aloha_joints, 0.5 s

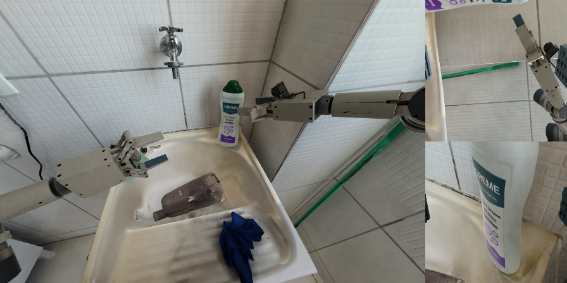R joints 60 70 137 82 -30 -8 -31, 751 -105 224, 67 62 -41, 67 -74 0, 76. L joints -5 62 -27 -118 -21 32 -125, 618 114 189, 56 -83 -5, -6 -11 99, 76. Base. Camera 376 -2 446, 71 0 -70, 0 -100 0
[-0.090, 1.079, -0.466, -2.056, -0.364, 0.552, -2.182, 1.00, 1.044, 1.221, 2.389, 1.427, -0.516, -0.131, -0.542, 1.00, 0.000, 0.000, 0.000]

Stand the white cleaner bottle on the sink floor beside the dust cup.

[-0.090, 1.079, -0.466, -2.056, -0.364, 0.552, -2.182, 1.00, 1.029, 1.220, 2.402, 1.386, -0.617, -0.104, -0.452, 1.00, 0.000, 0.000, 0.000]
